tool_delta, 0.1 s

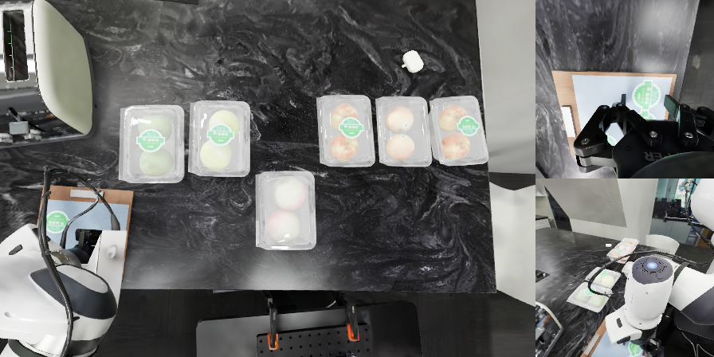R -293 682 -96, 1 100 0, -5 0 -100, 68. Camera 700, 11 99 13, 99 -11 0

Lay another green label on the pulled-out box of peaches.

R501501507500500500501
